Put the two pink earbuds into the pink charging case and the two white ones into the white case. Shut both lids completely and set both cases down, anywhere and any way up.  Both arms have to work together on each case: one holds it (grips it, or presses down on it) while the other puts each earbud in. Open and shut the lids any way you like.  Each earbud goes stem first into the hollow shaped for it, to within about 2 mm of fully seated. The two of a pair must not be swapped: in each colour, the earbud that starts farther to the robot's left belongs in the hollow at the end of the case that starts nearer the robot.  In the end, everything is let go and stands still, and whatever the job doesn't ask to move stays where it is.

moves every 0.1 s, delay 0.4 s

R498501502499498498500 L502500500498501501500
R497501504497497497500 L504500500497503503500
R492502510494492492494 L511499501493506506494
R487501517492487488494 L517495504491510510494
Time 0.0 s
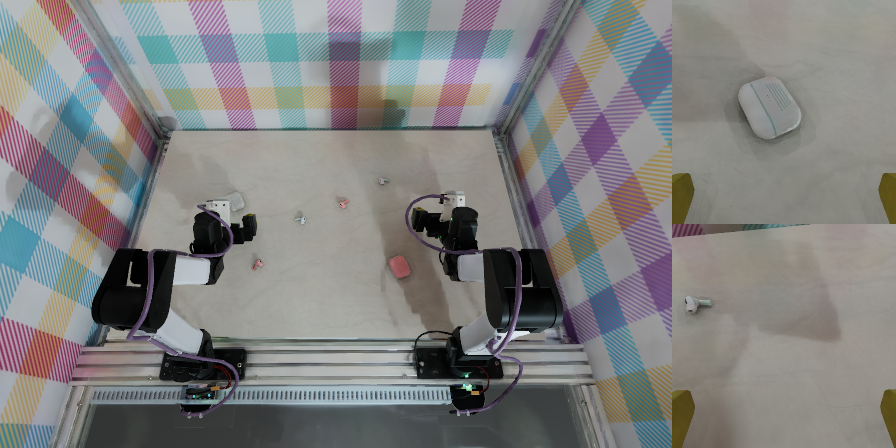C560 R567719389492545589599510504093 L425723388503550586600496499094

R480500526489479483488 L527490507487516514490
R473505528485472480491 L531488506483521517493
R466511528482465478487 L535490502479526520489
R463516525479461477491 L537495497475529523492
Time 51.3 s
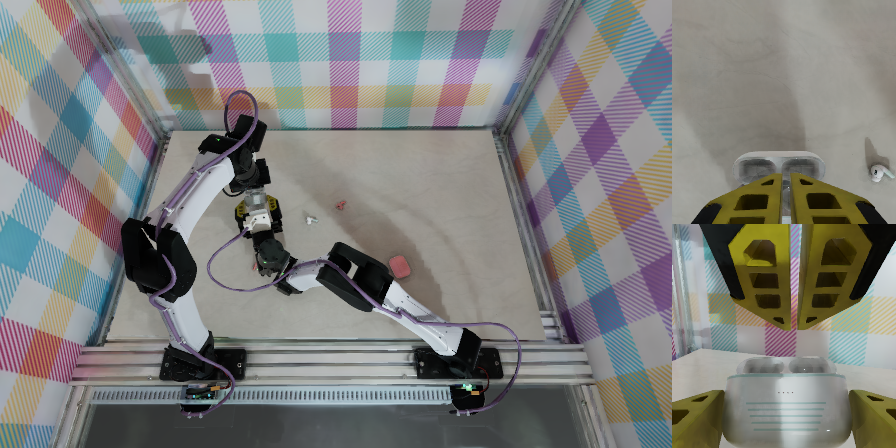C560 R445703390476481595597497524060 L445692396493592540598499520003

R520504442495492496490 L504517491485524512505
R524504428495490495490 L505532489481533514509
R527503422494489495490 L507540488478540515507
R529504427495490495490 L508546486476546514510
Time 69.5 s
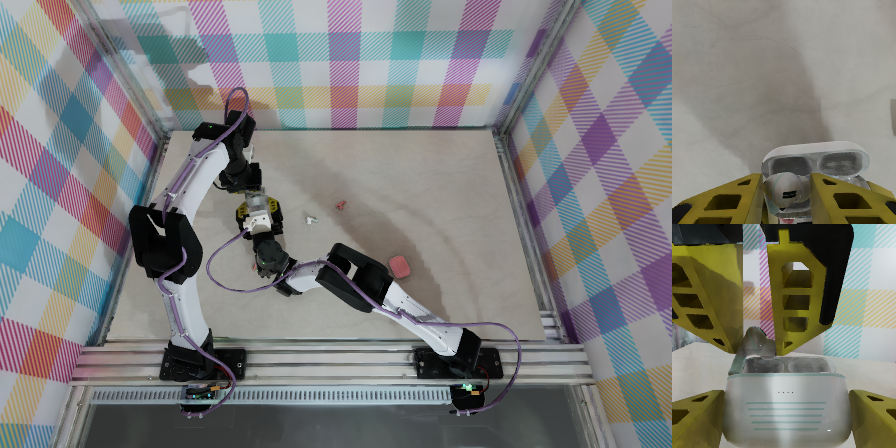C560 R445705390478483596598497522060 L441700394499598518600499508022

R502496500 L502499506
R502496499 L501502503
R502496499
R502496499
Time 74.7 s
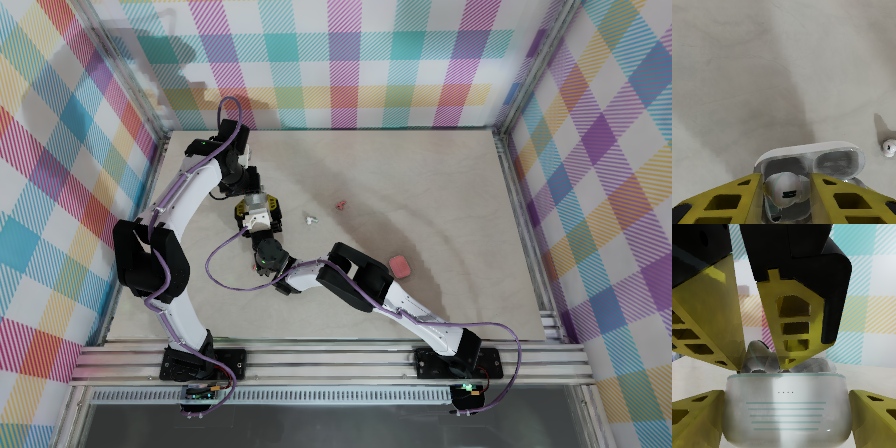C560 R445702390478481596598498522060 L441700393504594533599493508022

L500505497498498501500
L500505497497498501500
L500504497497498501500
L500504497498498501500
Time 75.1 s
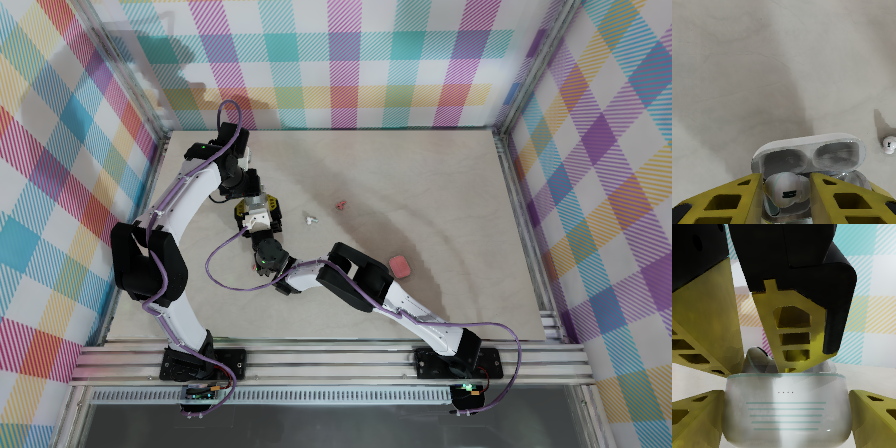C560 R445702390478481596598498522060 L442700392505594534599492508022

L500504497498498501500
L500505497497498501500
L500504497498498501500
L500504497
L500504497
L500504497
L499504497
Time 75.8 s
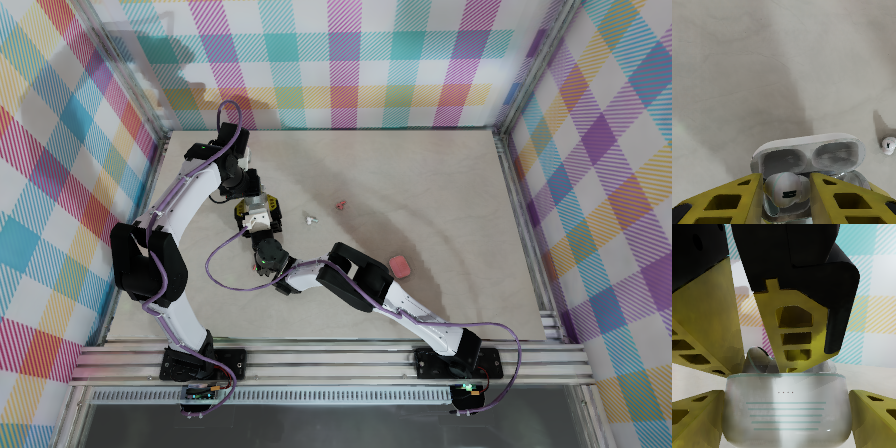C560 R445702390478481596598498522060 L442700392505594534599492509022

L500504498
L500504498
L500503498
L500503498
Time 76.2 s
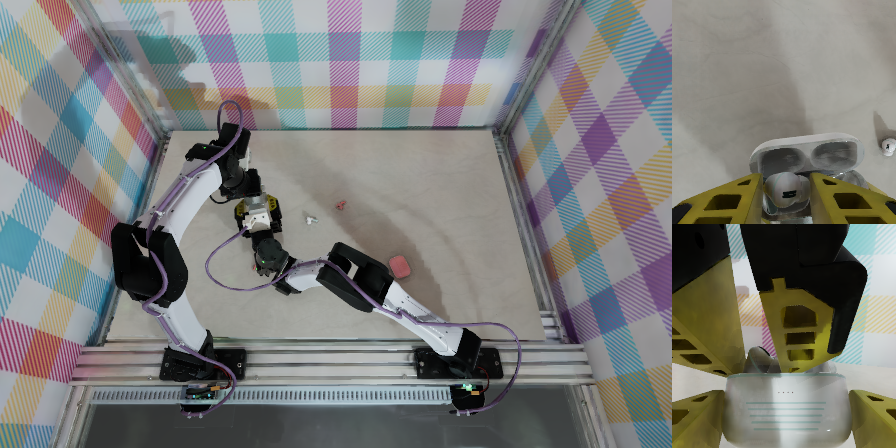C560 R445702390478482596598498522060 L442700392504594534599493510022

L500503498
L500503498
L500503498
L500503498
L500503498
L499503498
L499503498
L499503499
L500503499
L500502499
L500502499499500500514
L500502499499500500506
L500502499
L501502499
hold
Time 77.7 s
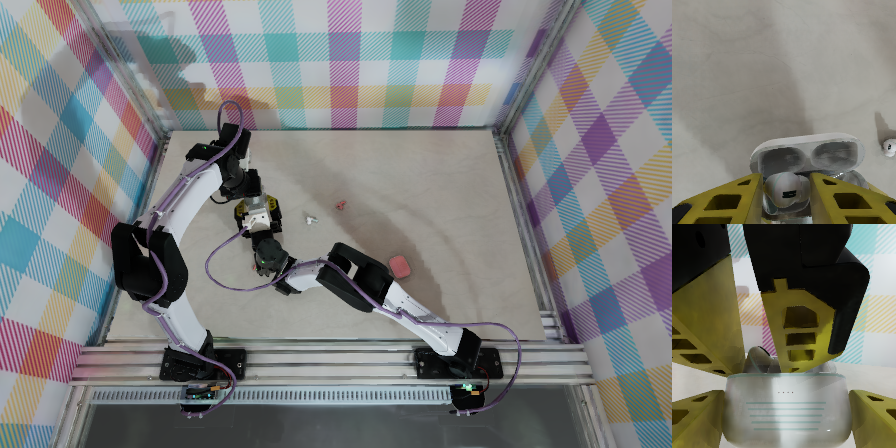C560 R445703390478482596598498522060 L442700392503594534599493510027

hold
hold
hold
hold
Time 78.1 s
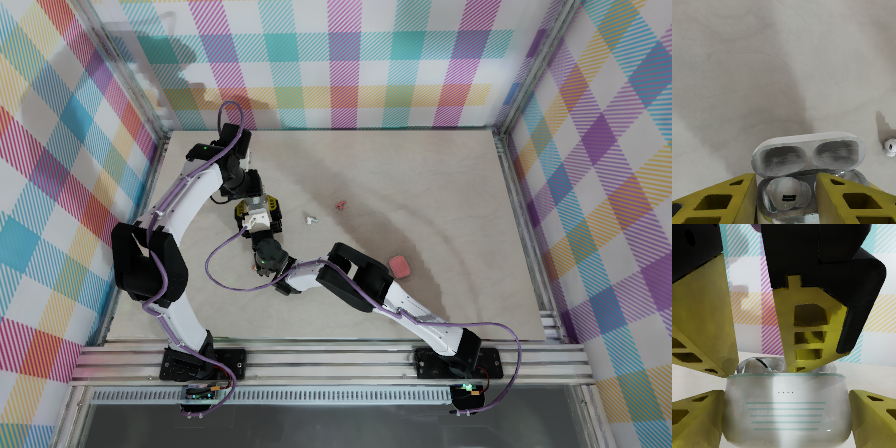C560 R445703390478482596598498522060 L442700392503594534599493510029

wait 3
L500499499
L500497498
L500488497
L500479495
R504499497 L499469497
R507499494499500500490 L498461499
R518501486498499498490 L500462504501497497500
R526500479496499496490 L502465510502494496500
R539490469496499497490 L508478513501487493500
R545480461496500499490 L514489513500481491500
R556479453495500499490 L522503512496471488504
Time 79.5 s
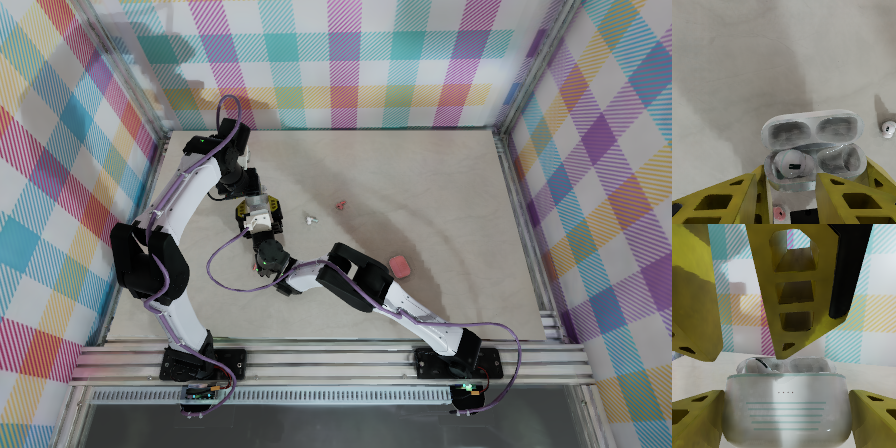C560 R447705389478483596598496522060 L442695388503596526599494510029

R561482445495501498490 L531511512494465486500
R561488445494501497490 L539519513493459485505
R559492450495503497490 L543525513491454486500
R551495461496504498490 L544527515490451488500
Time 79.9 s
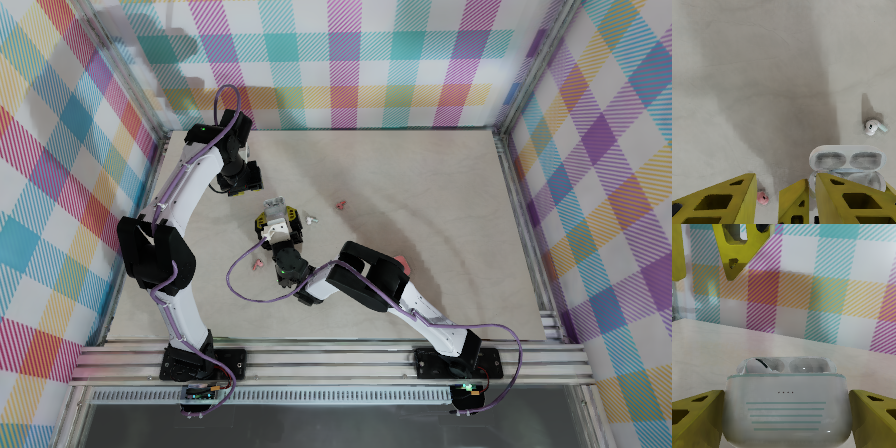C560 R462705380475491596596488524060 L445696389505598518596490525030

R545498468496505498490 L545528517490449490500
R533500477497505499490 L543525517490450492500
R526500483497504499490 L540523516490452494500
R517501489498504499490 L535516516492459496500
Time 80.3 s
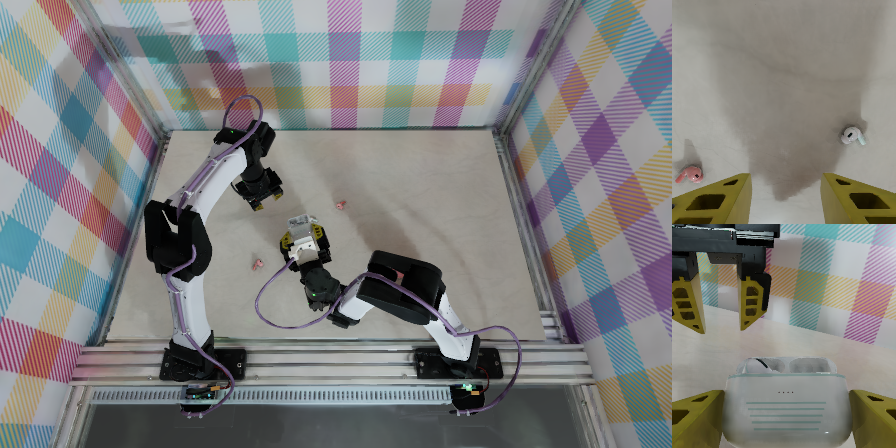C560 R477702364472497596595484527060 L455708387509600504582490557034

R513503493498504499490 L529511514493464498500
R509504495498503499490 L521503512497473499505
R508504495498503499490 L515497511499480499505
R508504495498503498490 L509491510502487499500
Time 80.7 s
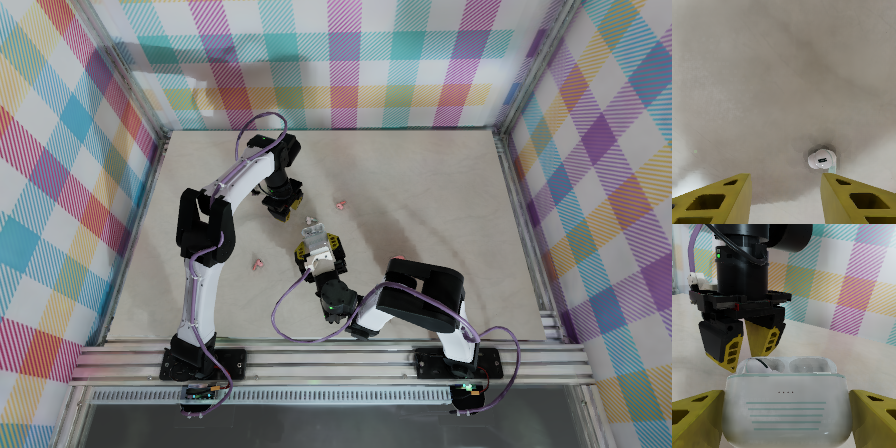C560 R486700358473498596595483526060 L470724388514598490544503590034

R508505495498503498490 L506488512504492499500
R507504495499503498490 L504487512505495499500
R504504497499502498490 L503488512505497499500
R503504499 L503488512506498499500
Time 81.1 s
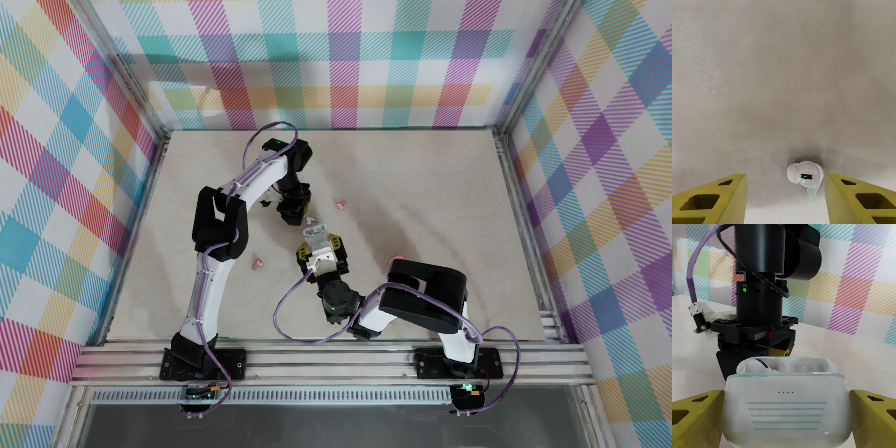C560 R487700358474498597595484525060 L475729388516598485524511596038

R501502500 L503488512506499499500
L503490511505499499500
L502492509504500499500
L500496505
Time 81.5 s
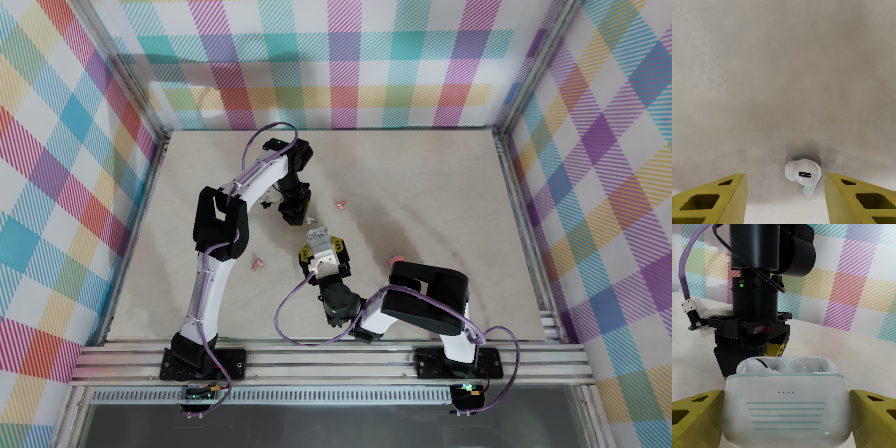C560 R488701356476500597596483523060 L475728388516598485521511597038

hold
hold
hold
hold
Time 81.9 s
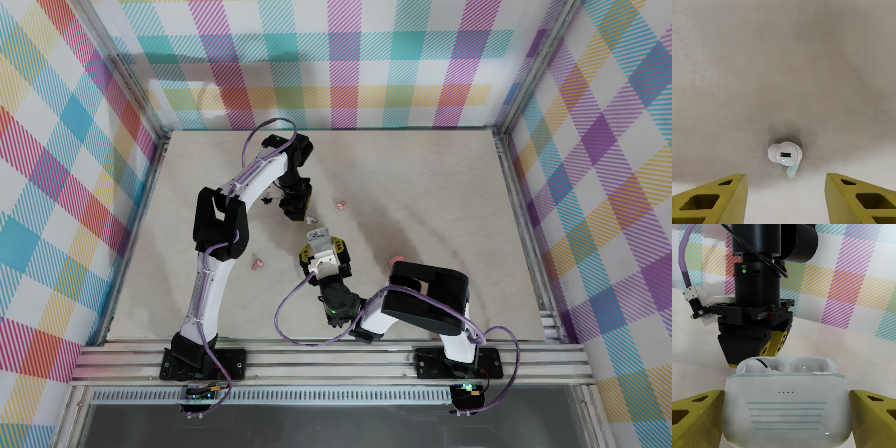C560 R488701356477500597596483523060 L476726391518598489520507598038

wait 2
L500501500501503501500
L501501500501505501500
L504503499500511500500
L508504499500517500500
L509507498500518500500
L508510495499517501500
L504512493499512501500
L503512495499508501500
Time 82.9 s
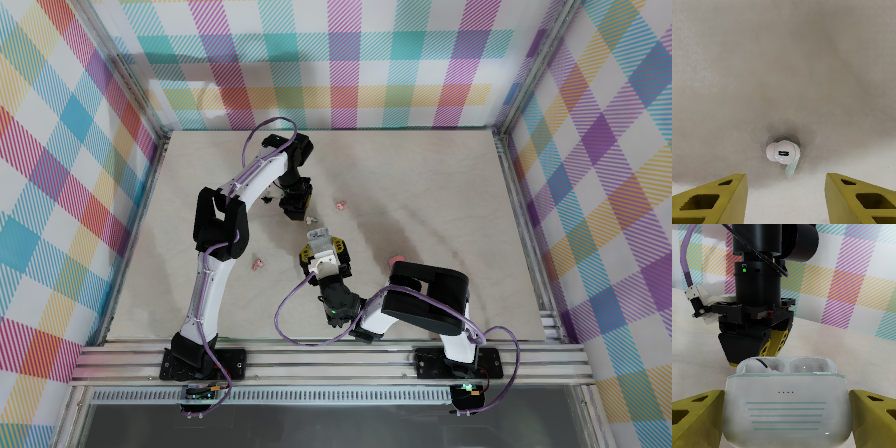C560 R488701356477500597596483523060 L477726391518598489525506597038

L502513496500505501500
L502517496499504501500
L502517497500504501500
L504514501502503500500
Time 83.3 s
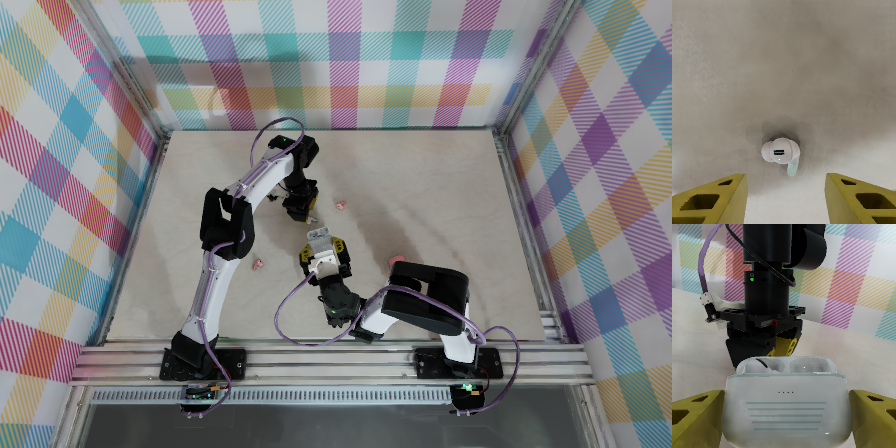C560 R488701356477500597596483523060 L479728391517598487536506593038

L503513502502503500496
L503510503502503500500
L503508504502503499500
L503508503502503500500
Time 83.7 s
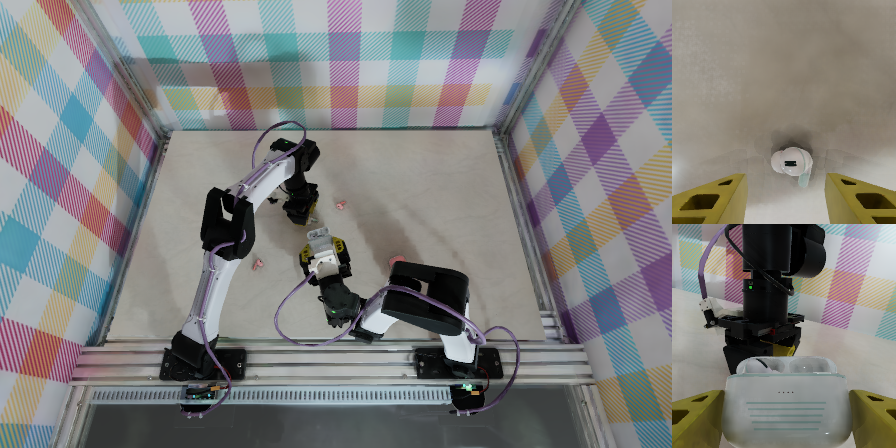C560 R488701356477500597596483523060 L479731389515598485537509593038

L503509502
L502509502
L502509501
L502509501
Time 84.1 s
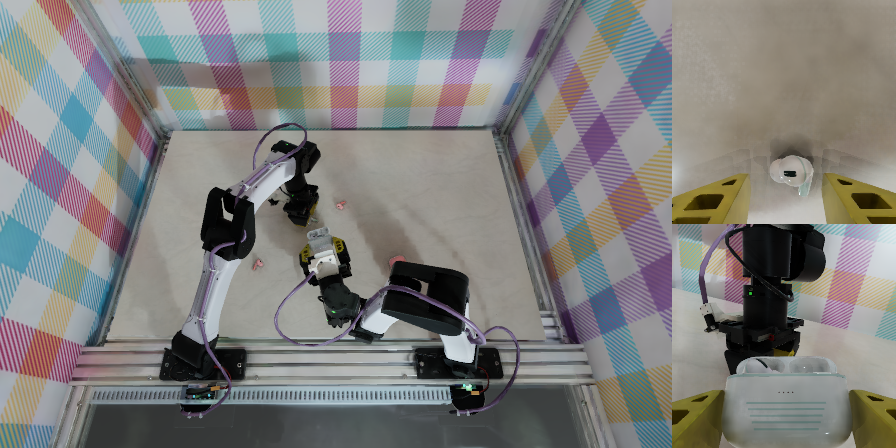C560 R488701356477500597596483523060 L479731389515598485537508592035

L502509501501502500495
L502507501501502500495
L501505501
L500504501
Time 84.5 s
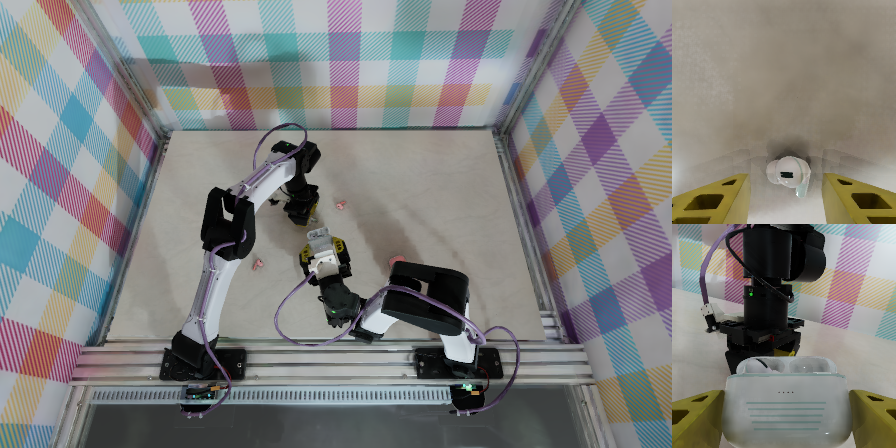C560 R488701356477500597596483523060 L479732389515598486538508592035

L500502500
hold
L500500500499500500495
L500500499499500500495
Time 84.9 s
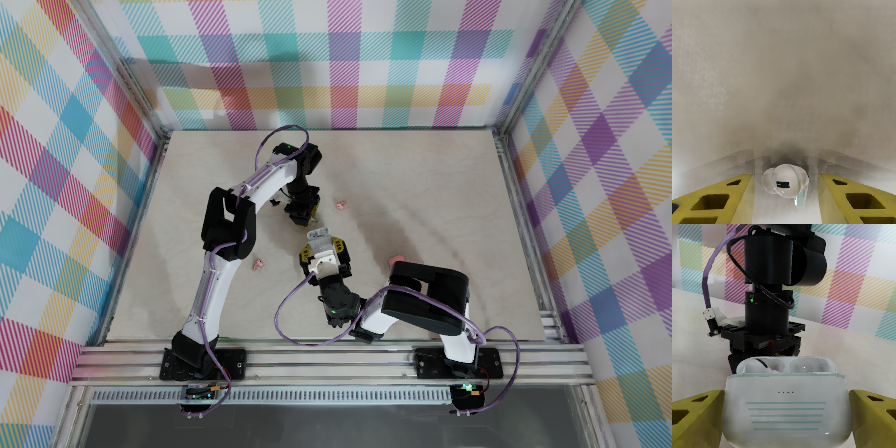C560 R488701356477500597596483523060 L479734389515598487539506592031

L500500500499500500494
L500498500500500500494
L500498500500500500494
L500498500500500500494
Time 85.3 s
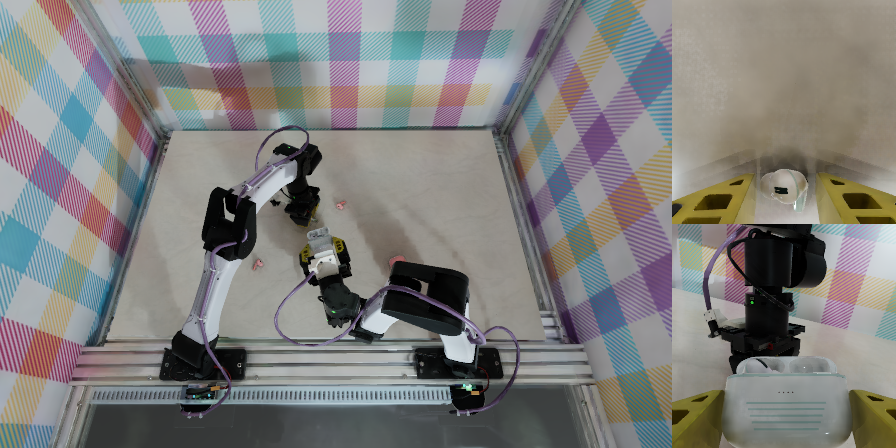C560 R488701356477500597596483523060 L479734389515598486539507592027

L500498500500500500495
L500498500500500500495
L500498500500500500507
L500498500
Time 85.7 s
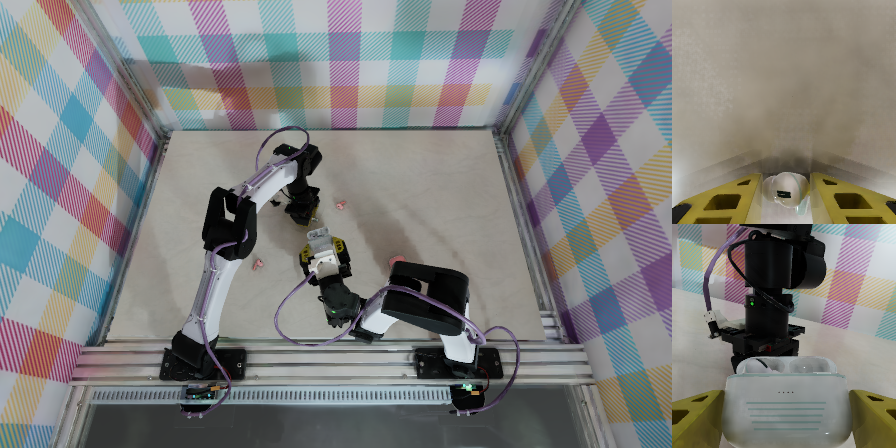C560 R488701356477500597596483523060 L479734389515598486540507592022

hold
hold
hold
hold
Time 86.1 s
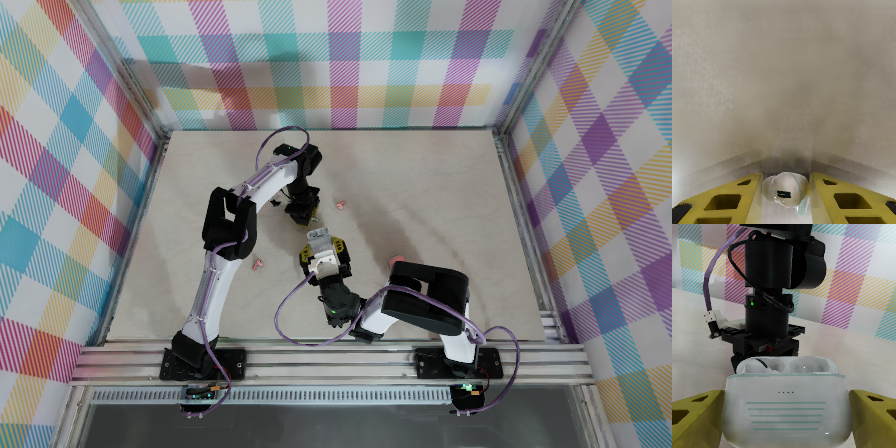C560 R488701356477500597596483523060 L479734389515598486540507592022

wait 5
L500495500
L500491500
L498480500501501500500
L496472500501502500500
L489462501504508502500
L482455502508513503500
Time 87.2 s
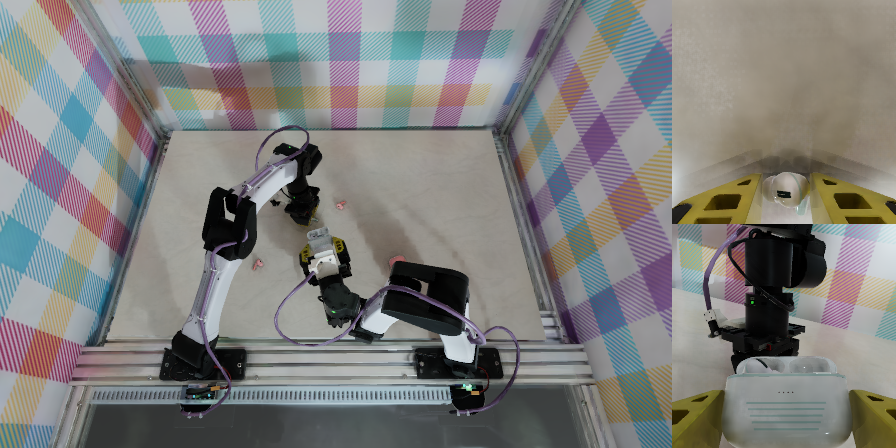C560 R488701356477500597596483523060 L479733390515598486540507592022

R497500503 L471450503512521506500
R493500506500500501490 L464442505516527508500
R483500514501500503490 L453426510521535511500
R474503521502500503490 L444417514524540514500
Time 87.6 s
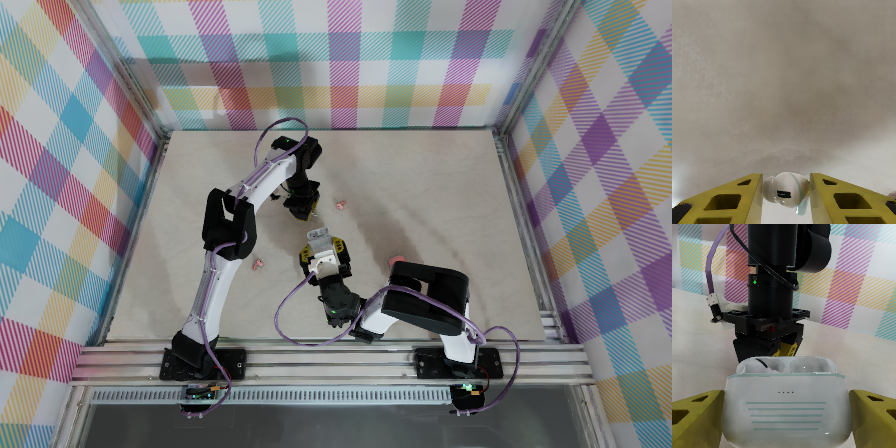C560 R488701356477500597596483523060 L479727390513598488545505589022

R461510531502499503490 L440417514523542518500
R453518539502499501490 L441420514521542521500
R443518547504498501490 L448430512517537521500
R435518551505497502490 L453439510514533520500
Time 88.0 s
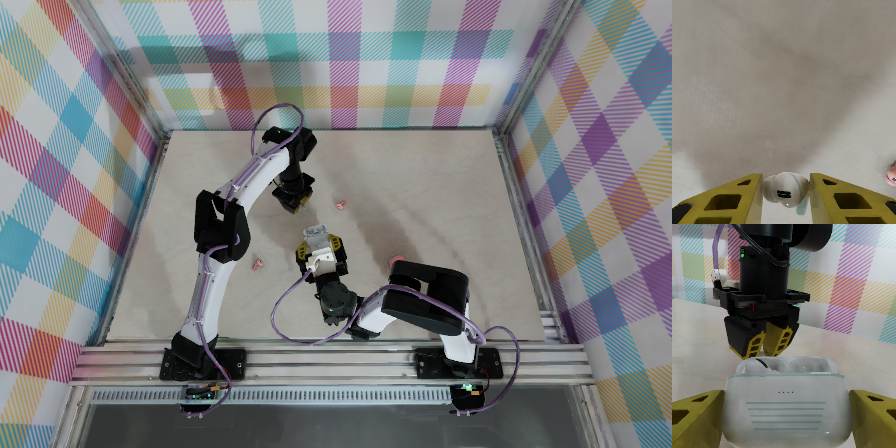C560 R484697358477496597597489522060 L469713392503600499570499571022

R436520550505497500490 L462450507510525517500
R440524547504496498490 L468456505509519514500
R451528539502497495490 L477464504508512509500
R458531533501497493490 L483473502507506505500
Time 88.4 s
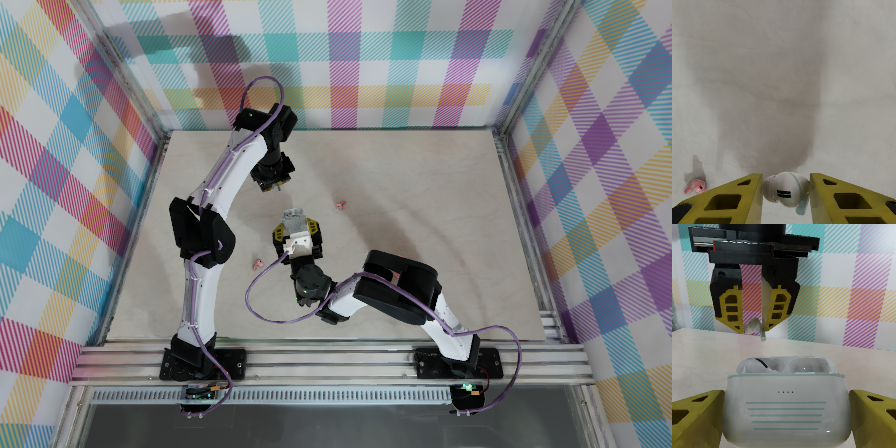C560 R467695372479488597598499521060 L455695396489598516592504540022

R469534525500497490490 L488477501507503502500
R477536519499498489490 L490477502508500501500
R486536515498498488490 L496480499506500498500
R491534513498498489490 L499481497506501497500
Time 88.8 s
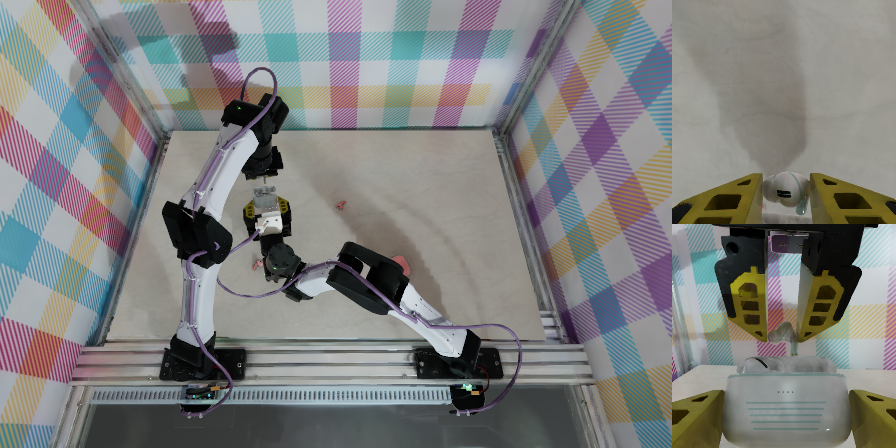C560 R451693385481479596597507521060 L450690397481596520596513524022

R495533511498498489490 L500490497505501497500
R496533511498498490490 L500500499504500497500
R495534509497498490490 L502508504505500497500
R495534508497498490490 L504511510507500496500
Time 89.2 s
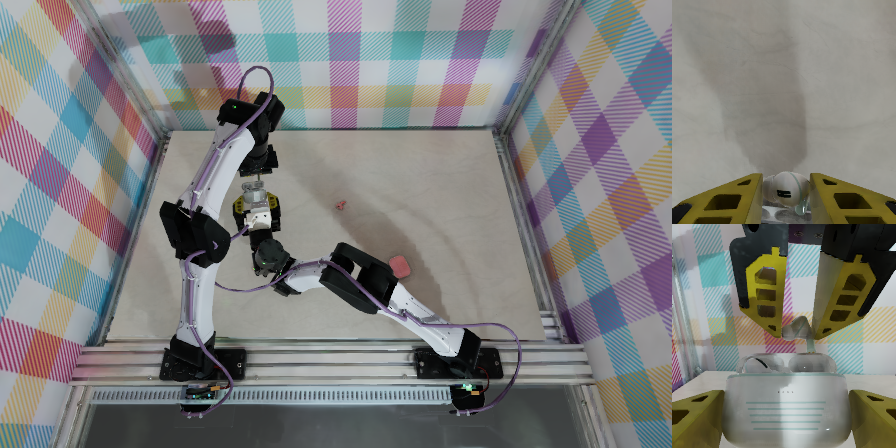C560 R446694387480478595597507522060 L447688399479595523596516525022

R496531507497499491490 L504510513508500495500
R497521504498499494490 L505508514510500495500
R498508502 L505503515511499495500
R499496500 L505499514511499495500
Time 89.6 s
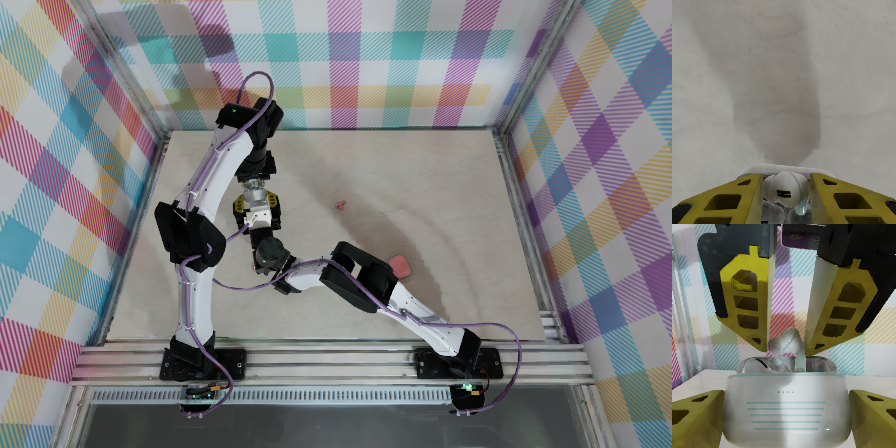C560 R446697389478479595597503523060 L445693395477596518595519523022

R500493499 L504493514511499495500
R501494499 L503490513510499495500
R501495499 L503488511509499495500
R501495499 L503488510508499496500
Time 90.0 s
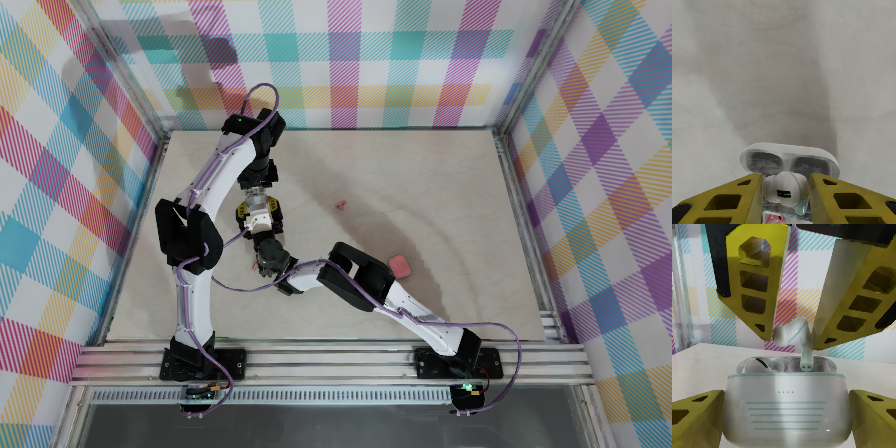C560 R445704390476483596597497524060 L445699395477596518596519523022

R501495499 L503488509508499496500
R501495500 L503487509508499496500
R501495500 L503489507507499496500
R501495500 L502492505505500497500
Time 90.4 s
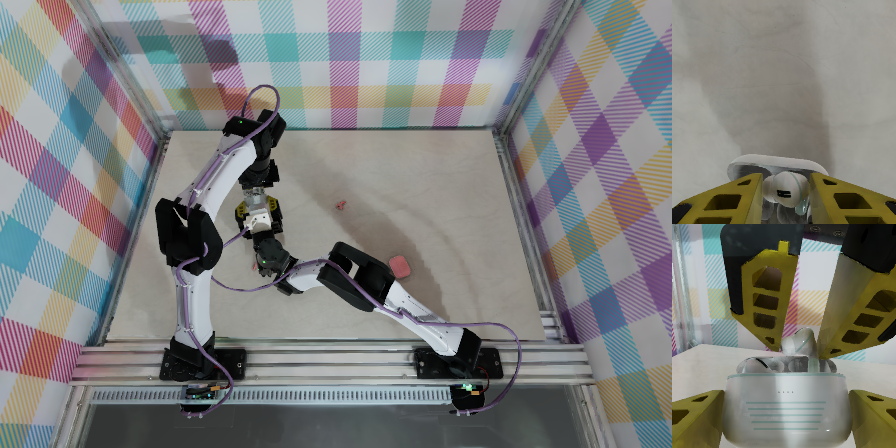C560 R445704390476483595597497524060 L446700396477595519596518523022

R501495500 L501498503503500498500
R501495499 L501503502
R501496500 L500504501
R501496500 L499502501
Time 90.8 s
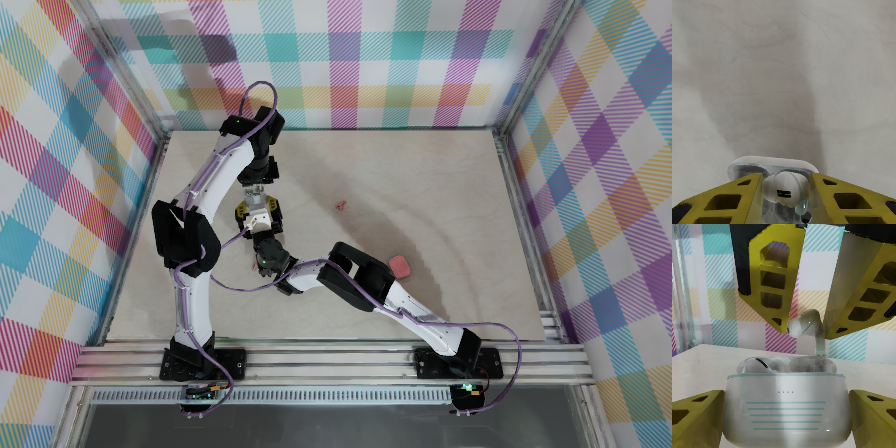C560 R445704390476483595597497524060 L447696398480595526596513524022

R501496500
R501497500
R501497500
R501498500 L499501499
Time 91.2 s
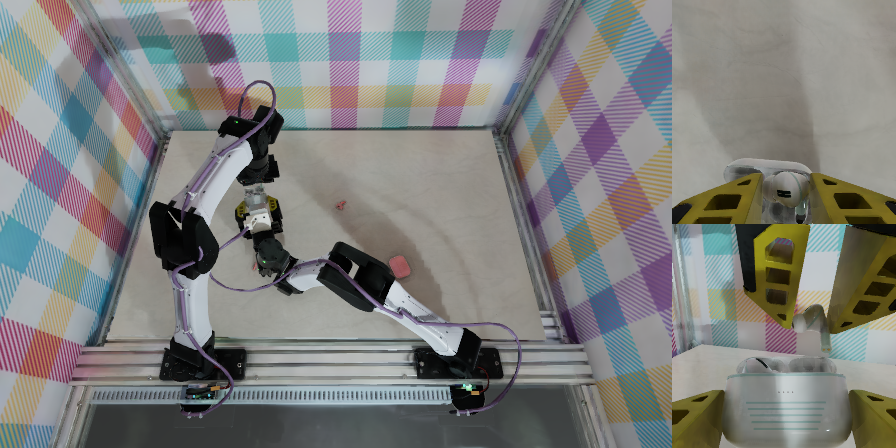C560 R445703390476483595597498524060 L447696398482595527596512524022

R501498500
R501498500
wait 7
L499503498
L499505497502500500500
L499505497
L500499499506500499500
R500498500 L502492504507500499500
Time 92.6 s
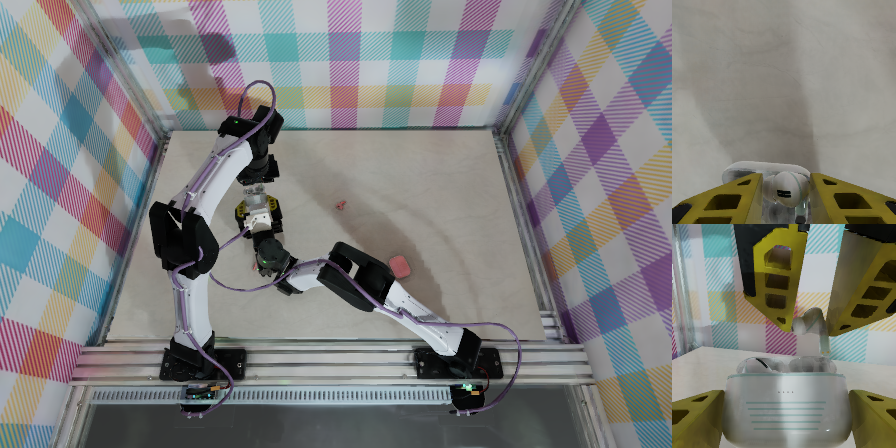C560 R445703390476482595597498524060 L447697398481595527596512524022

R500498500 L502493505506500499500
L503494505505500499500
L503497502504500500500
L503498499504500500500
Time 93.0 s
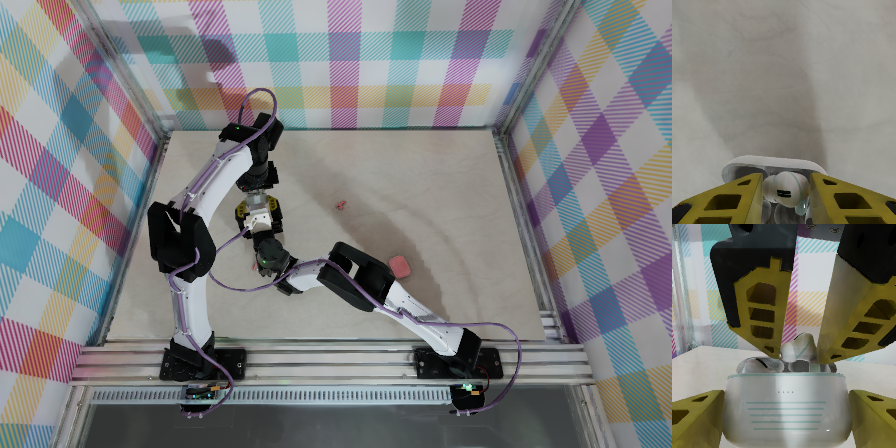C560 R445703390476483596597498524060 L446700395481595525596513524022

L503499499503500500500
L503499500503500500500
L503498502503500500500
R500498500 L503498502
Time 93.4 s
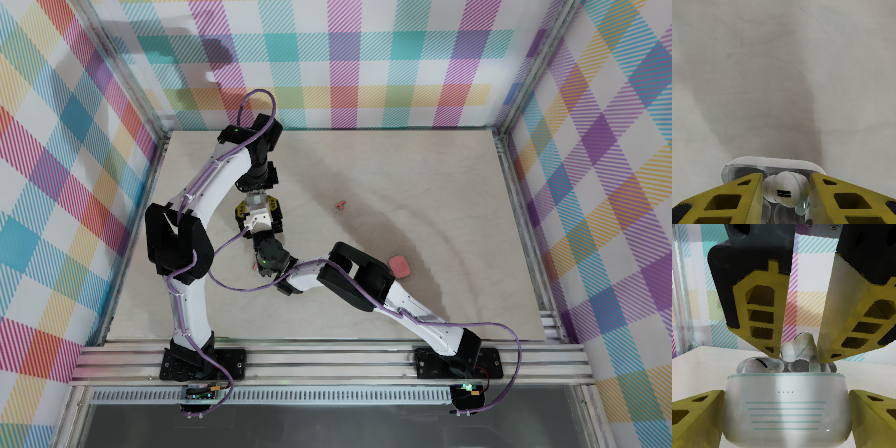C560 R445703390476483596597498524060 L446700396482594527596512524022

L503498502
L503498502
L502498502
L502498502
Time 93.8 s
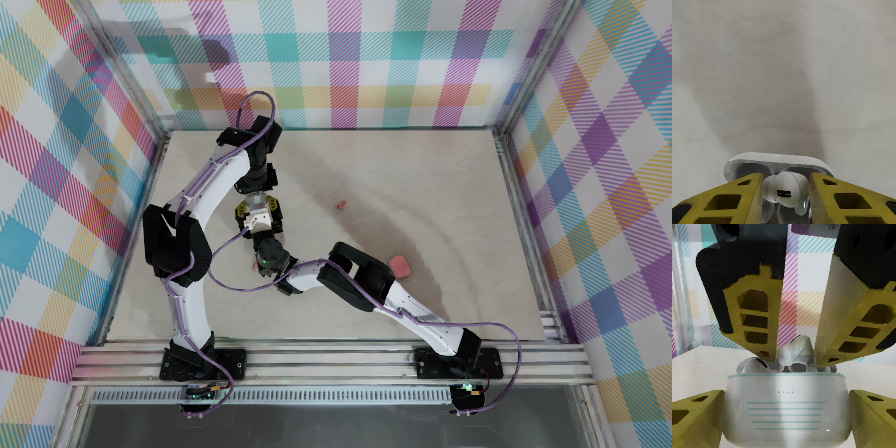C560 R445703390476483596597498524060 L446700395482594528596512524022

L502498502
L502498502
R500498500 L501498502
L500498501
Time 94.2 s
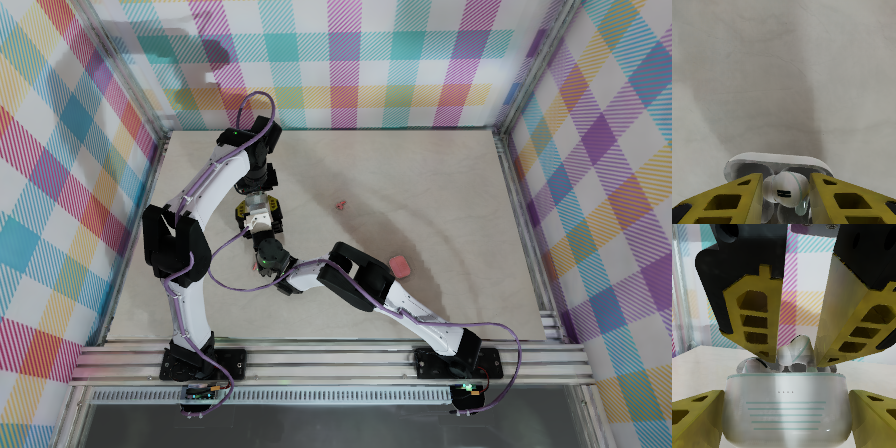C560 R445703390476483596597498524060 L446700395482594528596511524022

hold
hold
hold
hold
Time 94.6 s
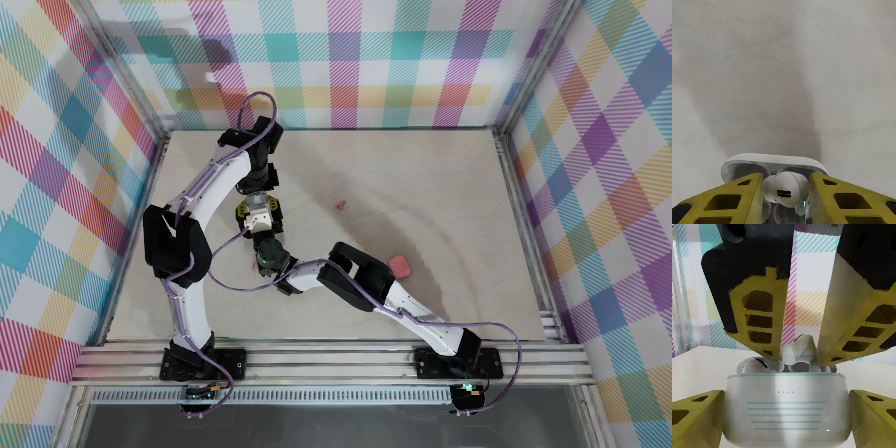C560 R445703390477483596597498523060 L447700395482594529596511524022

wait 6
L501500500
L502500500
L504500500
L506500499
L508500499500500498500
L509501498
L507502496
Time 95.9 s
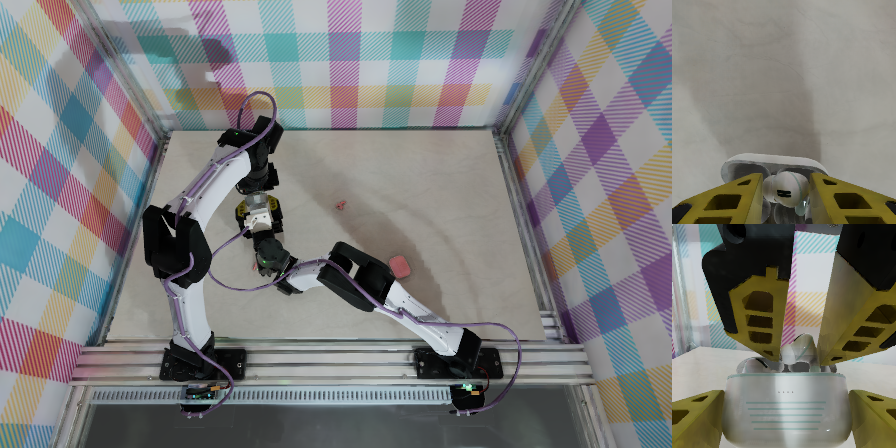C560 R445703390477482596597498523060 L447700395481594530596512525022

L506504495
L506505493
R499502499 L504508491
R499503499 L504509491497501499500
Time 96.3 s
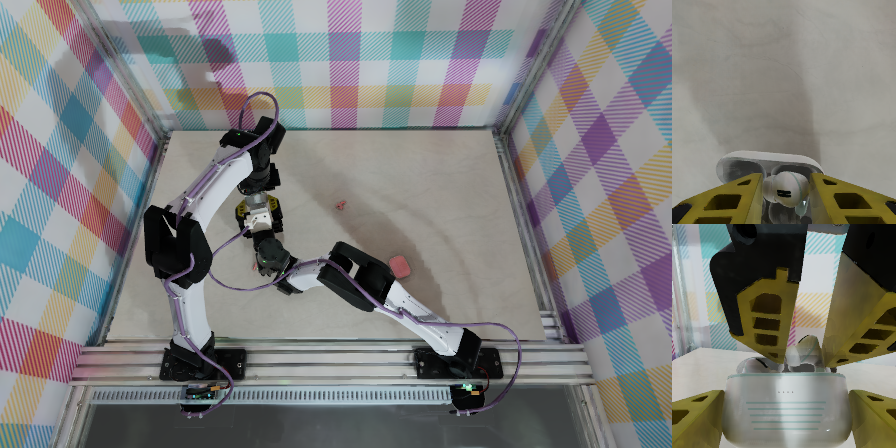C560 R445702390477482596597499524060 L447699395481593530596512525022

R500503500 L503509492497501499500
R500503500 L503508493497501499500
R500503500 L502508494497501499500
R500503500 L502508494496501499500
